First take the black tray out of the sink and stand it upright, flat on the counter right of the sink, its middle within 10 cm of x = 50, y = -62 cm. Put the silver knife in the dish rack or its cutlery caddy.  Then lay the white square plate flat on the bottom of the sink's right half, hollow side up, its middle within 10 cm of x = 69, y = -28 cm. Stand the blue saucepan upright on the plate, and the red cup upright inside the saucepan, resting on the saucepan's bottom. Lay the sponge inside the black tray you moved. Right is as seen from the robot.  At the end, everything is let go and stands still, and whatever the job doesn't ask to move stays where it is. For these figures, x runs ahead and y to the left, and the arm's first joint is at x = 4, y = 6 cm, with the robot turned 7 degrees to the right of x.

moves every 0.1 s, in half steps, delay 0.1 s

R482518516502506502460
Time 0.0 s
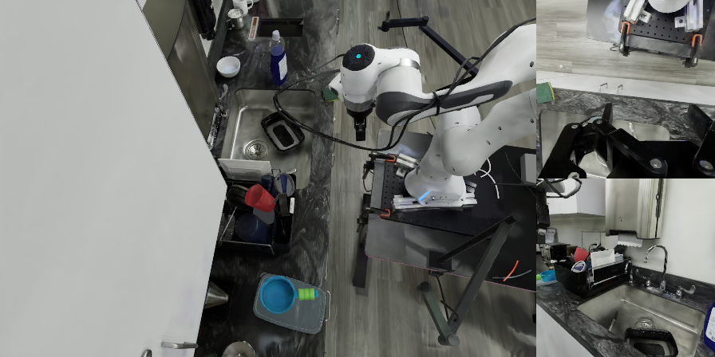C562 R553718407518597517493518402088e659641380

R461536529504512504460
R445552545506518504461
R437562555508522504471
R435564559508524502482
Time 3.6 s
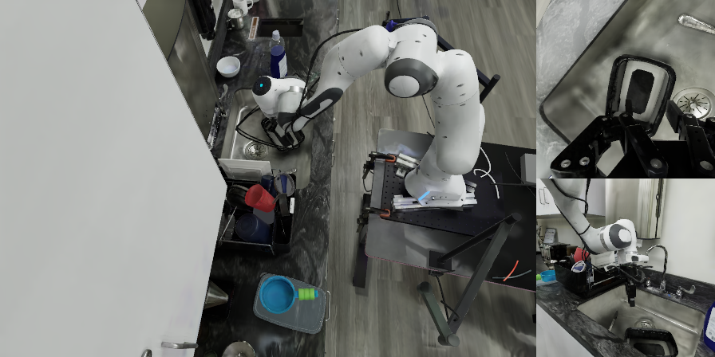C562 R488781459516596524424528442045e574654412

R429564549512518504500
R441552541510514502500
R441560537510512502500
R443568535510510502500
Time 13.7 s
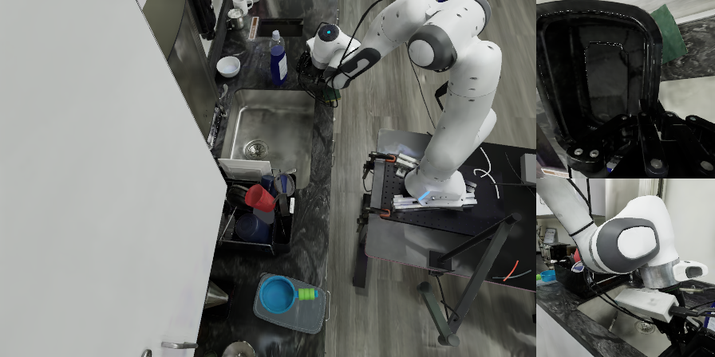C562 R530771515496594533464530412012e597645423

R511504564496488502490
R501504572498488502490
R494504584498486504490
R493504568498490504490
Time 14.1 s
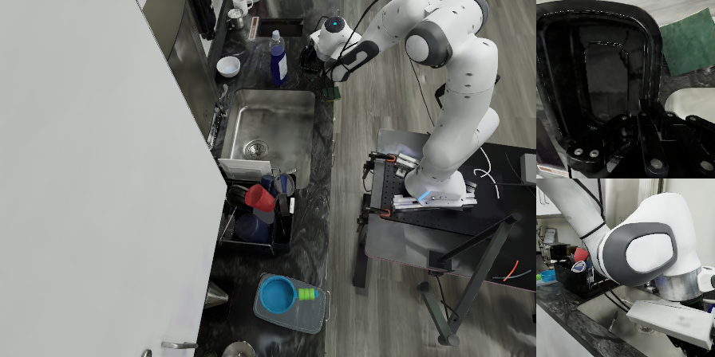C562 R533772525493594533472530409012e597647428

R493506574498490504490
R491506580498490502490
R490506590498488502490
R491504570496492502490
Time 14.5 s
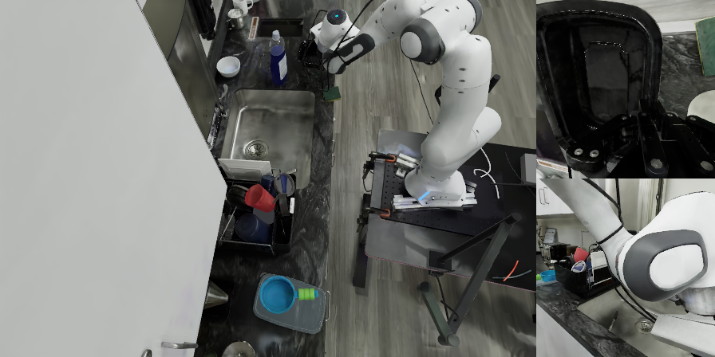C562 R533773536490594533478530407012e597652435

R489514570494492500490
R485522572494490500490
R481526576494490500490
R483522562494492500490
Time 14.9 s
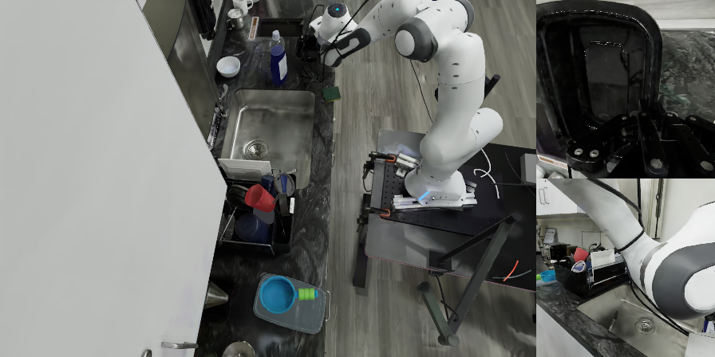C562 R532775548488594533484531406012e597658442

R477530546494496500490
R473534528494498500490
R472534515
R474530510
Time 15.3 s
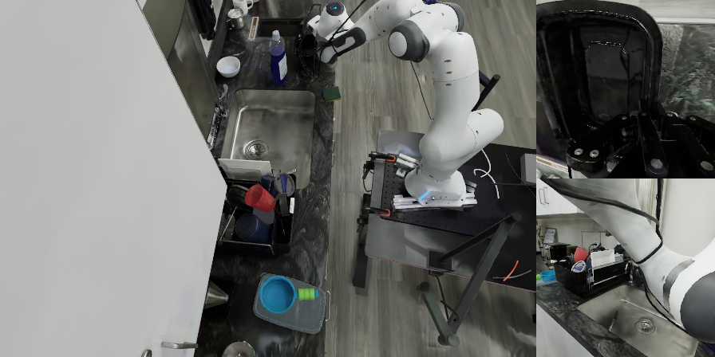C562 R530780555487594532488530406012e596665448

R478524508
R482516506
R484512504
R484510502496500500490
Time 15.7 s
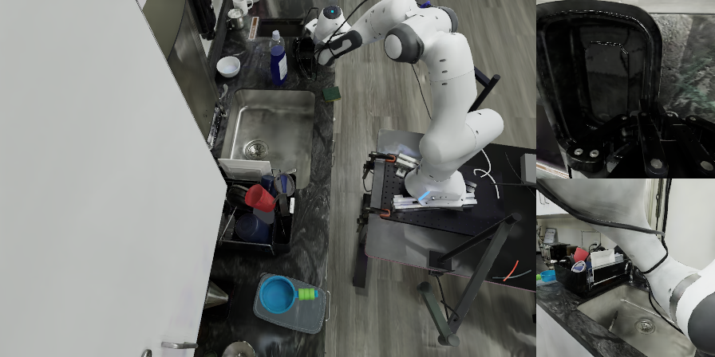C562 R528785557486594531488530405012e594670451

R484508502
R484510502
R486504500
R488500498
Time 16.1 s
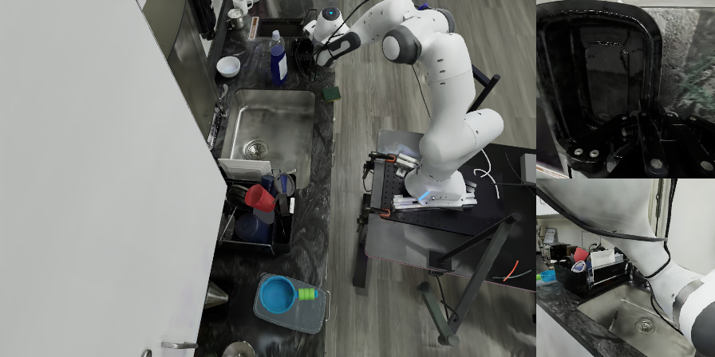C562 R527787558486594531488530405012e593672453

R492500494
R492500492
R494500492
R494500492
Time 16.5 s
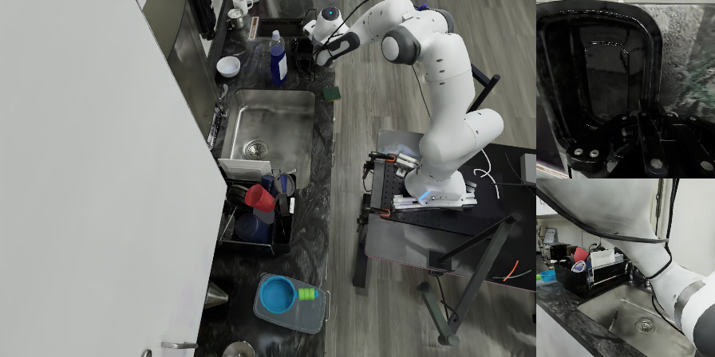C562 R526787558485594531488529405012e593673453

R496500492
R500502494
R504502498
R506502498
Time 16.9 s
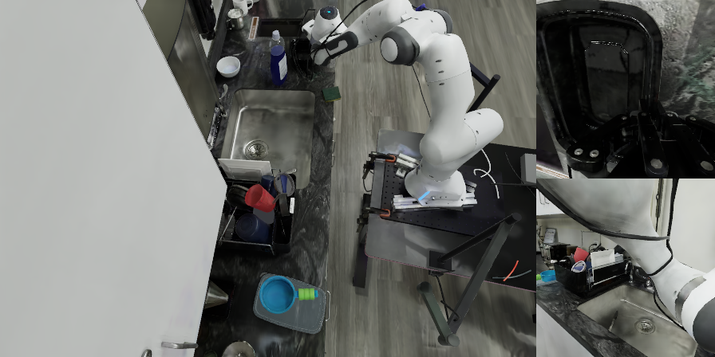C562 R525787558486594530488528405012e592673452

R506502498
R506502500
R506502500
R506502500
R506502498
R504502498
R504502498
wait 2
R502500498500500500529
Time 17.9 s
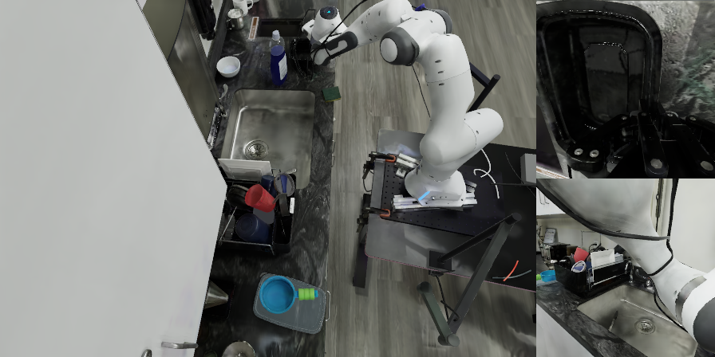C562 R525787558486595530488528405012e592673452

R502500498500500500529
R500500498500500500528
R496494502502500502518
R494490502502500502508
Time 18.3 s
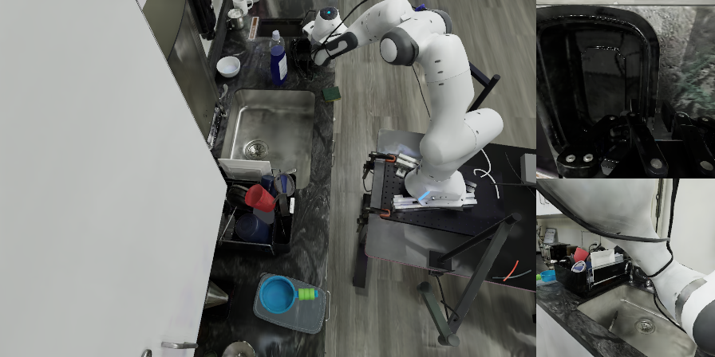C562 R526789557487595529488527404037e592673452

R494490504
R494490504
R494490504
R494490502
R494492502
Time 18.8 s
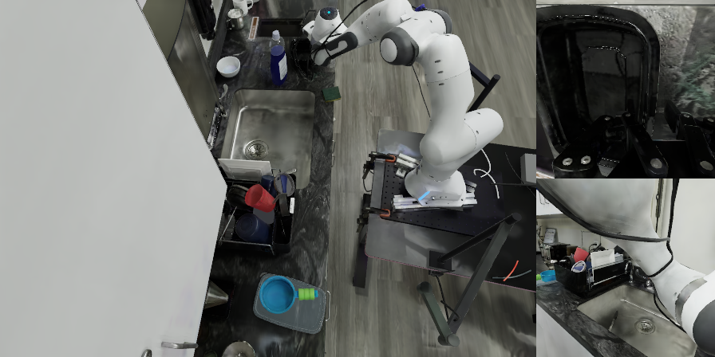C562 R526788557487595529488527405041e592673452

R496494500
R498498500
R500472492
R502444484
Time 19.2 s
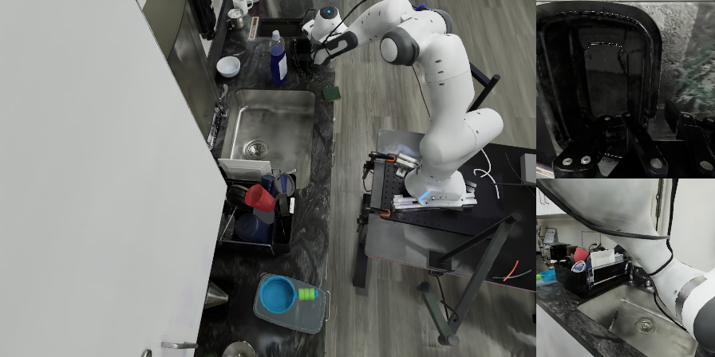C562 R525787558486595529488528405041e592672452

R505406466
R511380444498498498500
R514396416494496494500
R516422394490494492500
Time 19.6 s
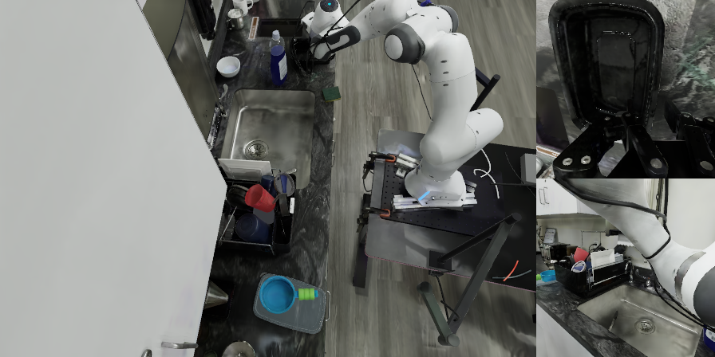C562 R523775556485594532489530405041e594666448

R514450384488492490500
R512480378488490490500
R510496378490488490500
R510504378490488488500
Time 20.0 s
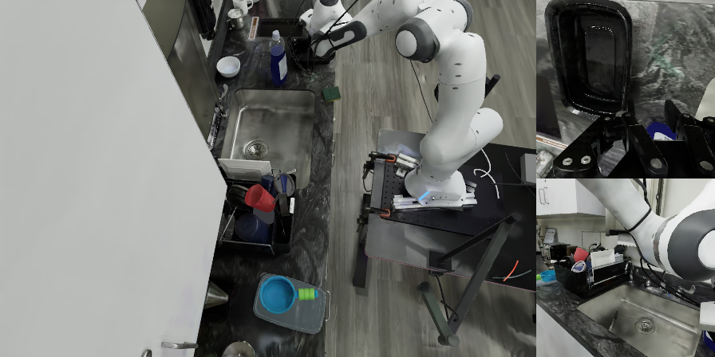C562 R522766543486595528494528404041e596656439

R514504408492490490500
R512502412494490490500
R512500410494490490500
R508502400494488490500
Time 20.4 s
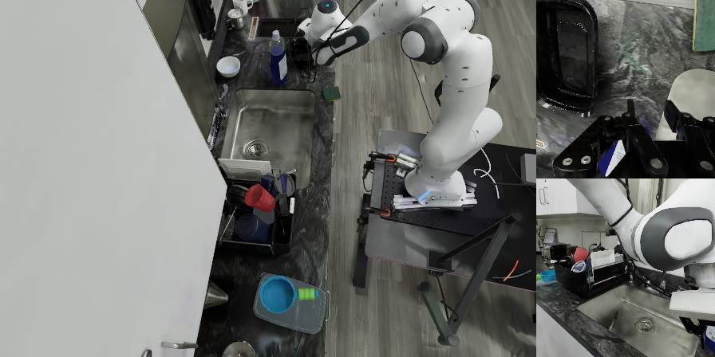C562 R521766529487596524500524403041e597651434

R509500420494490490500
R507502418494490490500
R506504416494490490500
R502508404494490490500
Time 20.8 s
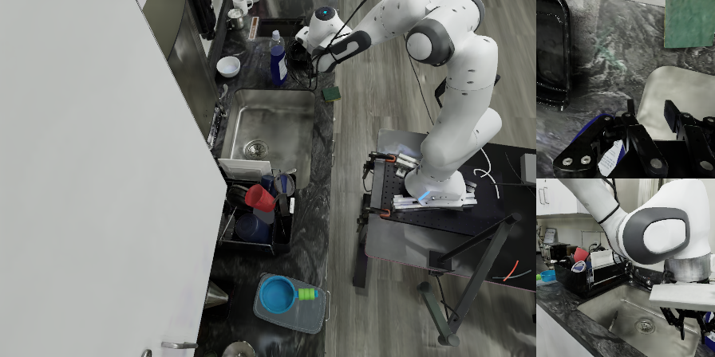C562 R520767518488597521505522403041e598648429

R503504424496492490500
R499506422494494490500
R497510420494494490500
R492514412494494490500
